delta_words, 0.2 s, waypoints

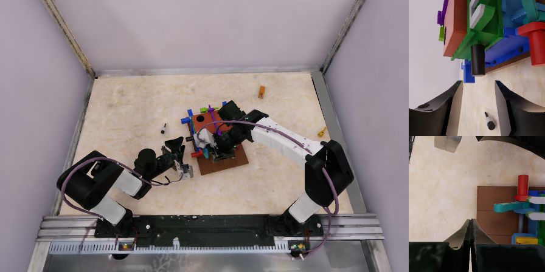R 7 817 366, -67 71 -22, -27 5 96, 0. L -112 857 453, 75 19 63, 9 92 -38, 39. Camera 945, -3 87 49, 100 3 0

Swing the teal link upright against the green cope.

R left 13 down 9 away 6 tipaway 3 cw 1 tipleft 1 L right 0 tipaway 0 open 1
